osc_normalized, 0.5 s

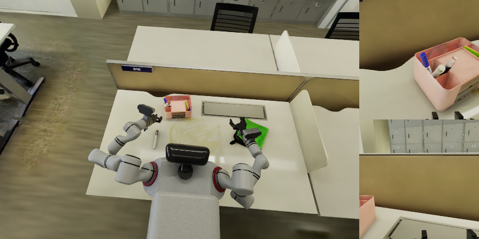R 429 -316 160, 92 29 -27, 30 -95 0, 63. L 431 196 121, 66 -28 -69, -37 -93 2, 30. Camera -191 26 1203, 49 2 -87, 8 -100 2

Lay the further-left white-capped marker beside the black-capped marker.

[0.000, 0.000, 0.000, 0.000, 0.000, 0.000, -1.00, 0.104, -0.020, 0.107, -0.073, -0.267, -0.118, 0.04]
